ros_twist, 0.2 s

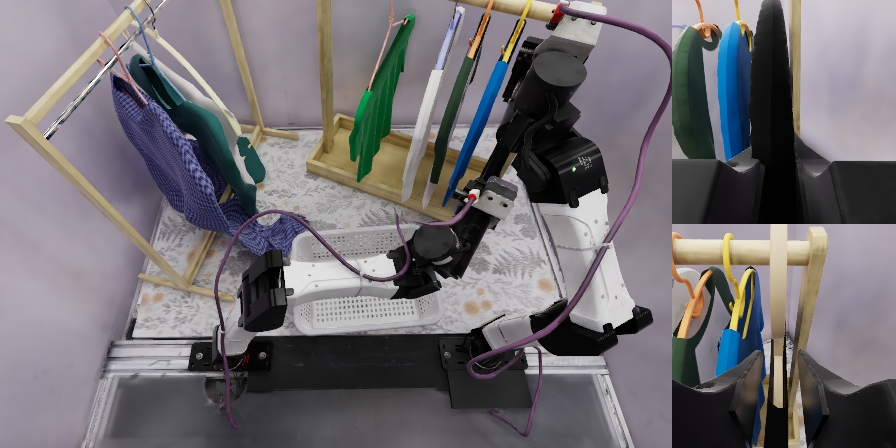R 328 -295 553, 88 -47 5, -47 -88 2, 30. L 218 -235 427, 79 -49 37, -51 -86 -4, 11. Camera -191 30 943, 52 2 -86, 0 -100 -2

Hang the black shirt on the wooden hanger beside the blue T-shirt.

right_twist: {linear: {x: 0.031, y: -0.015, z: 0.002}, angular: {x: 0.00, y: 0.00, z: 0.02}}
right_gripper: {position: 0.031}
left_twist: {linear: {x: 0.000, y: 0.000, z: 0.000}, angular: {x: 0.00, y: 0.00, z: 0.00}}
left_gripper: {position: 0.000}
